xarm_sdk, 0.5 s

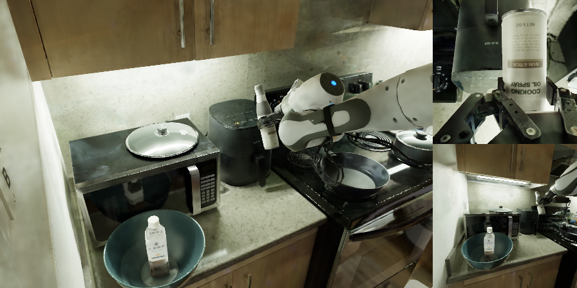R 663 -172 363, 73 -18 -66, 22 97 -2, 54. Camera 45 566 827, 67 -55 -50, -63 -77 0
arm.set_servo_cartesian([663.3, -171.9, 362.7, -177.9, 48.5, 168.8])
arm.set_gripper_position(519)

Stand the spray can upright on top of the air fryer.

arm.set_servo_cartesian([762.5, -233.5, 420.0, -181.1, 68.7, 162.1])
arm.set_gripper_position(132)
